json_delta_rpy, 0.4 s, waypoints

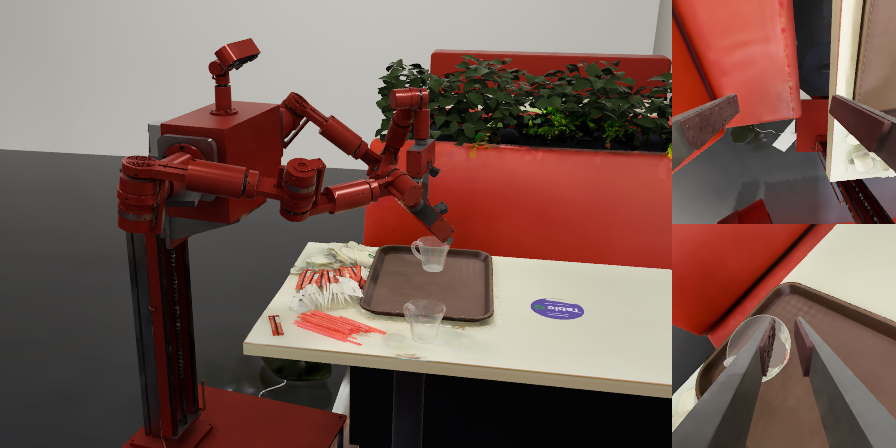R 528 163 104, 31 66 -69, 75 -61 -25, 18. L 400 408 107, 3 -2 -100, 0 -100 2, 94. Camera 902 -1677 818, -32 88 -34, 94 34 0

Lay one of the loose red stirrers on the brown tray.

{"right": {"position": {"x": 2.7, "y": -2.7, "z": 11.8}, "rotation": {"roll": -0.2, "pitch": 0.2, "yaw": 0.1}, "grip": 0.18}, "left": {"position": {"x": -2.0, "y": -0.9, "z": -2.0}, "rotation": {"roll": 0.0, "pitch": 0.1, "yaw": -0.1}}}
